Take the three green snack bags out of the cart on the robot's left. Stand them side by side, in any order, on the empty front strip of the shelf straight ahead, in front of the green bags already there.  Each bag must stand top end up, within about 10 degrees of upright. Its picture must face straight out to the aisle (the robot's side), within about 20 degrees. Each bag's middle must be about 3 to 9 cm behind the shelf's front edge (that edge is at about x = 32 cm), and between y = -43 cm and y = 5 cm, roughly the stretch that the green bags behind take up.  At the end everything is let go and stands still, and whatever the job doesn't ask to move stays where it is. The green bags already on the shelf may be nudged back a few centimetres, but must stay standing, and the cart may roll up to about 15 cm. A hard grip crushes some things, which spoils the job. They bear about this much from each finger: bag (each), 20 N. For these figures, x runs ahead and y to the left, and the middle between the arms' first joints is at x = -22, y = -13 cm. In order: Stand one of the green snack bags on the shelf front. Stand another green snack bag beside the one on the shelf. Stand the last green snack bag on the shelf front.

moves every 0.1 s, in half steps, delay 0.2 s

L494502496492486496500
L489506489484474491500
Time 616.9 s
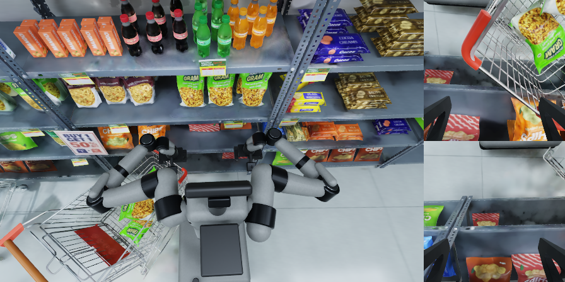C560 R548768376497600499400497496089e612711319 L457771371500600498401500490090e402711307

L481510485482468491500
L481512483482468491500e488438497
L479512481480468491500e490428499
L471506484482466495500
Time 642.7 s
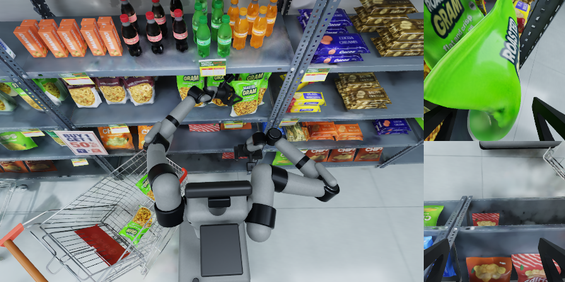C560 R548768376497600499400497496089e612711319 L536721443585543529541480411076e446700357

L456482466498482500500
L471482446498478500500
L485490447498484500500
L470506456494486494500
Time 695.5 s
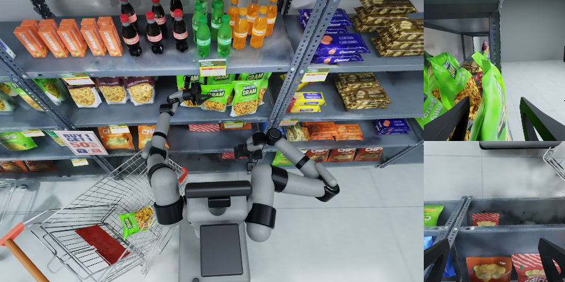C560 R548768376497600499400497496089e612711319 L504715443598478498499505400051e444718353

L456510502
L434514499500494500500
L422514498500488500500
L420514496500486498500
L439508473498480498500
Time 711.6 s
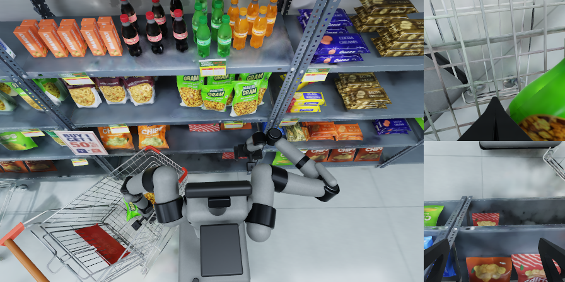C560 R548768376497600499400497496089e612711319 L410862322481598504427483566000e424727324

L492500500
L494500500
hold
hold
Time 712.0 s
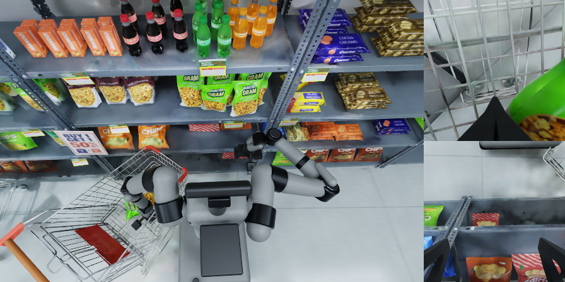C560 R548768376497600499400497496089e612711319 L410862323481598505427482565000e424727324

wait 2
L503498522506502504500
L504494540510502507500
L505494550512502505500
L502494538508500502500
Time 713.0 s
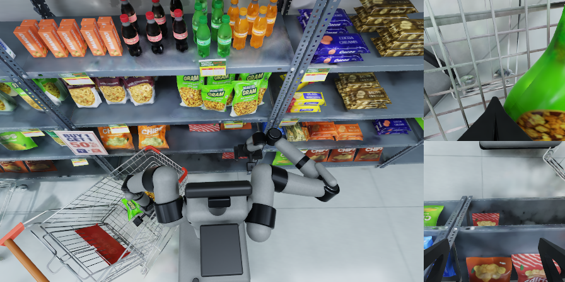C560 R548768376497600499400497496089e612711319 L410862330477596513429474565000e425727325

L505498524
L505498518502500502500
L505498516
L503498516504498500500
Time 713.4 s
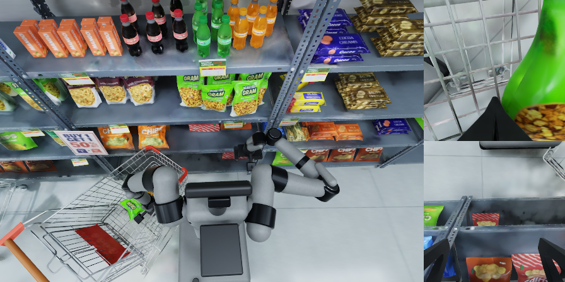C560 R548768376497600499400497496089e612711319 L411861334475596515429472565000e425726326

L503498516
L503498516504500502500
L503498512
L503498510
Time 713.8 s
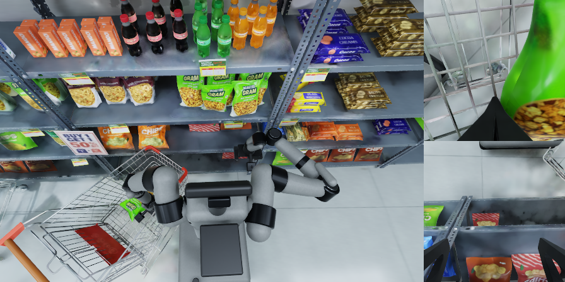C560 R548768376497600499400497496089e612711319 L411861336474595517430470564000e425726327

L502498506
L502498504
L502498504
L502498504
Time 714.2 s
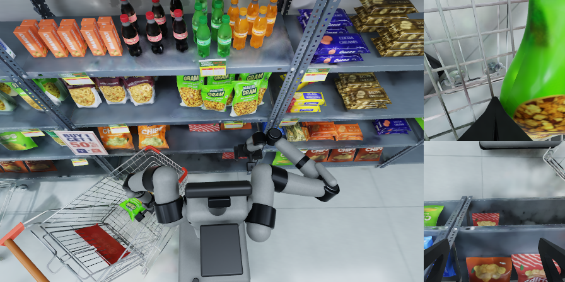C560 R548768376497600499400497496089e612711319 L411861337474595518430469564000e426726327

hold
hold
hold
hold
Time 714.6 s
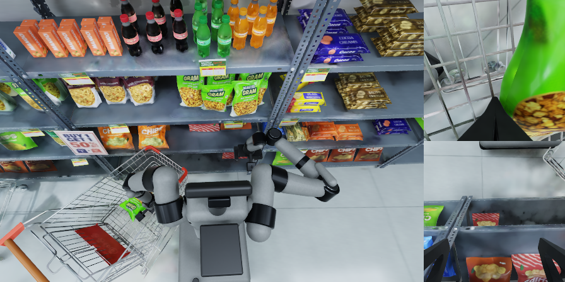C560 R548768376497600499400497496089e612711319 L411861338474595518430469564000e425724327

L505464482502500502540
L512428467506502502540
L474410459513504511540
L434406463521504517540
L423434474517504515540
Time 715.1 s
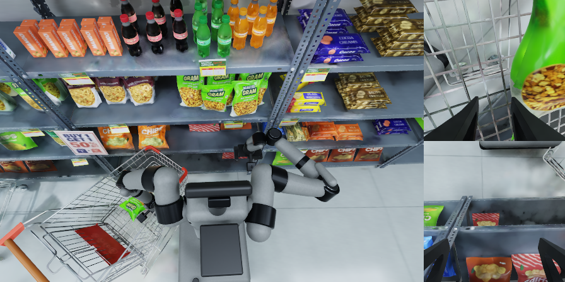C560 R548768376497600499400497496089e612711319 L414850333473593523431464563046e420717326

L431466486513504511529e472474466
L462488496508504504513e483492477
L465490486506500504500
L465490482506502504500
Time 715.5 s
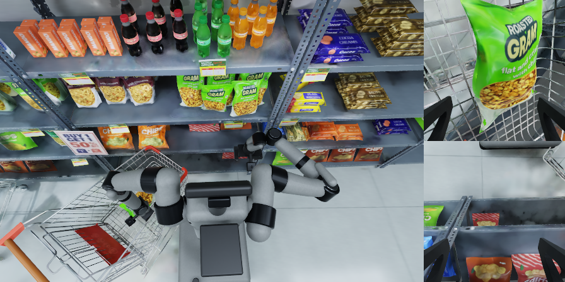C560 R548768376497600499400497496089e612711319 L401840332466587535437451561090e414708321

L459490482506502504500
L467494480
L477500481502502504500
L483504481504504504500
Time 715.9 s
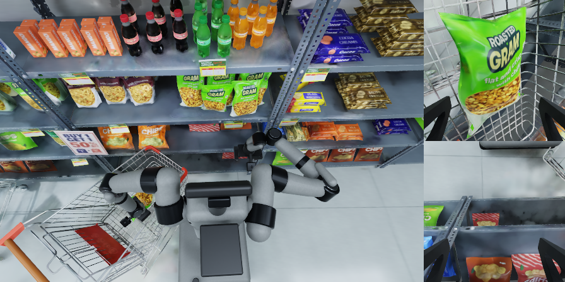C560 R548768376497600499400497496089e612711319 L395838331464585538438448558090e412707319

L483504477504504504500
L485504477
L485502479502502502500
L487502481
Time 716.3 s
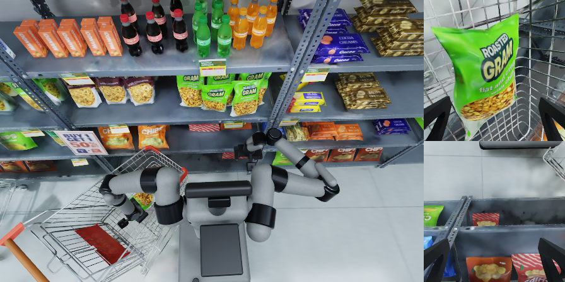C560 R548768376497600499400497496089e612711319 L393839329463583542440444558090e412708318

L489502481502502502500
L489502483
L487502483500502504500
L491502485
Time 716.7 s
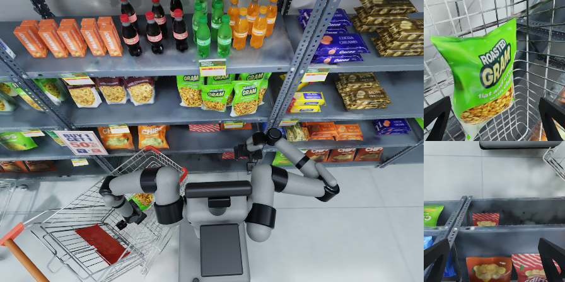C560 R548768376497600499400497496089e612711319 L391839328462581544441442557090e412709317

L497502488
L499502490
L499502490
L499502490
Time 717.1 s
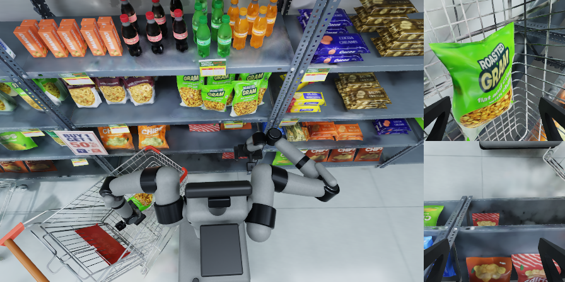C560 R548768376497600499400497496089e612711319 L390839327461581545442441557090e412710317

L498500492
L498500494
hold
hold
hold
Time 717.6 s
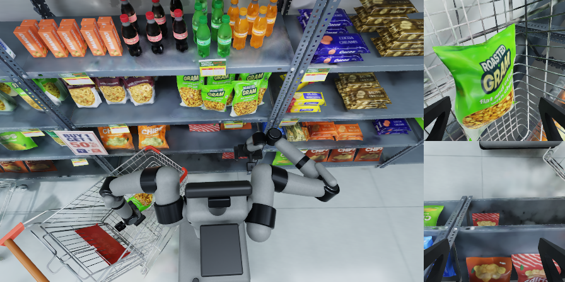C560 R548768376497600499400497496089e612711319 L390839326461581544443441557090e413712316

hold
L496528494502496502500
L495558488504492506500
L507560490504492504500
L522556501506496502500
L510552507508498506500
L493542518511498511500
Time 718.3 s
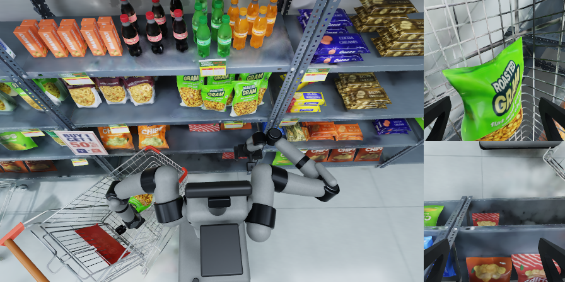C560 R548768376497600499400497496089e612711319 L388849324456578545444437554090e416722315

L493534522512498509500
L499520518508498504500e532536508
L497514518508498504500e530528510
L497512528508500506500
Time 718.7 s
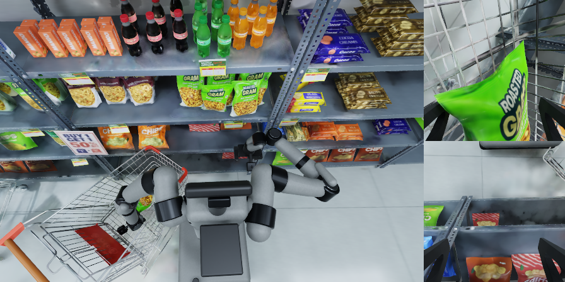C560 R548768376497600499400497496089e612711319 L384855326451571550449430550090e421731315

L494508532510498505500
L499506518506498502500
L500506508
L499506510502498500500
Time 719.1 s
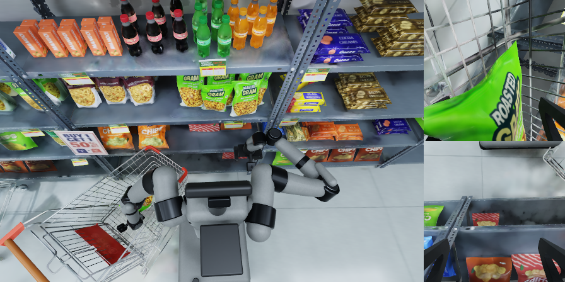C560 R548768376497600499400497496089e612711319 L382856330448567553452426547090e425735315

L499504516504498502500
L501504514
L503506512
L499504514504498500500
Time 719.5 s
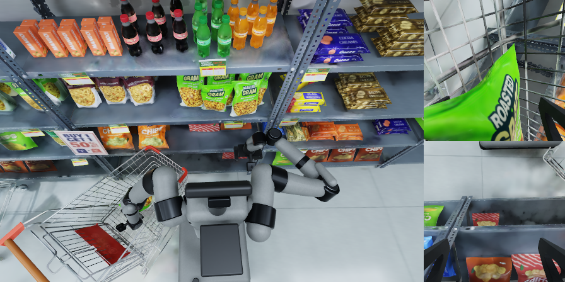C560 R548768376497600499400497496089e612711319 L380856331447565554453424546090e426736315

L501504512
L508504508
L508504508
L508504508
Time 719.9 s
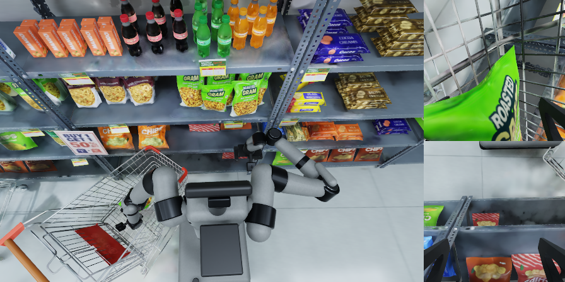C560 R548768376497600499400497496089e612711319 L379856332446564554454423545090e426737315

L508504508
L508504506
L506502504
hold
hold
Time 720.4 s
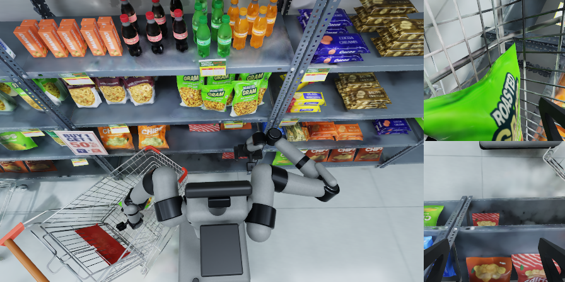C560 R548768376497600499400497496089e612711319 L380856333446564555454423544090e427737315

hold
L500490500504500504500
L500478500506500508500
L494470504507500510500
L478464505509498513500
L472466509509498515500
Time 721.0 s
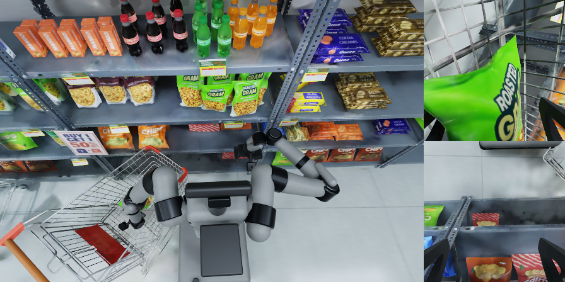C560 R548768376497600499400497496089e612711319 L383855334445562557454421541090e426736315

L469470512507498512500
L473478513506498508500
L474484509504498508500
L474484509502500508500
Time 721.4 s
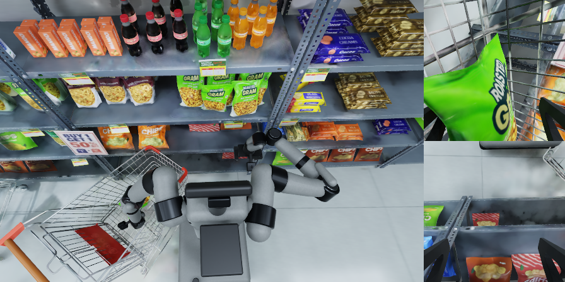C560 R548768376497600499400497496089e612711319 L381851335442557559457418537090e425734316

L476486509502500508500
L480488507502500506500
L484490505
L488492505
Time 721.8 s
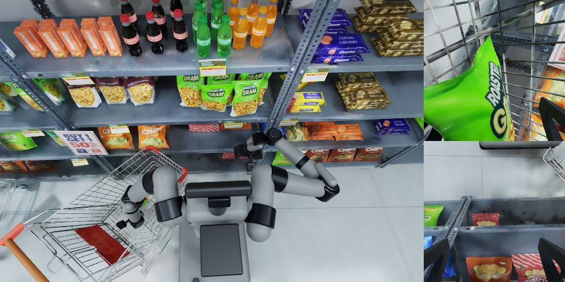C560 R548768376497600499400497496089e612711319 L378850336441555559459417537090e425734316

L488492503
L488492503
L490492503
L492492504
L492494504
L494496502
L496498498
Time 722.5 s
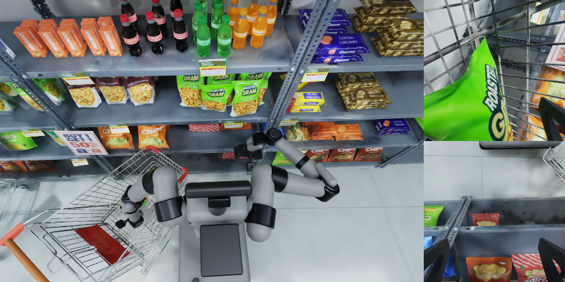C560 R548768376497600499400497496089e612711319 L378849337440554559460416537090e424734316

L496498498
hold
L500500496500500500495
L504500494500500500495
L506500492500500500492
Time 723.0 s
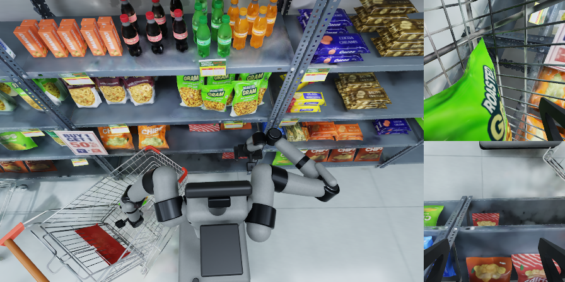C560 R548768376497600499400497496089e612711319 L377849337440554559461416536088e424734316

L506500492500500500492
L509502490500500498492
L511502491498500498492
L511502489498500498492
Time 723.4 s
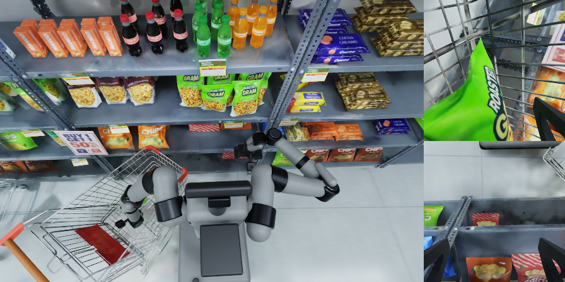C560 R548768376497600499400497496089e612711319 L377848337439552560461415535076e424733316

L509500490498500500492
L511498489498500500492
L513496487500500498492
L513490487492502500492
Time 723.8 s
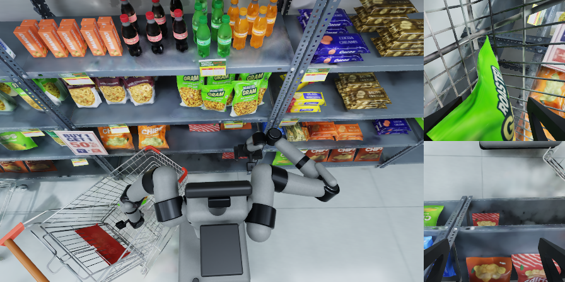C560 R548768376497600499400497496089e612711319 L379848335439553559461415536062e423732316

L513486489486502501492
L508476496482500505492
L510472499480498509492
L508482500488500505492
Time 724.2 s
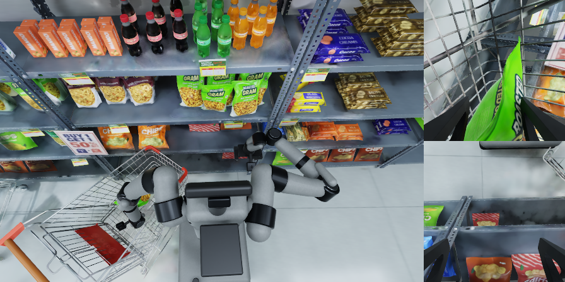C560 R548768376497600499400497496089e612711319 L380845333438556554463418543049e421728318

L506496504496502500492
L506504498498502498492
L508504494498500498492
L508506494498500496492
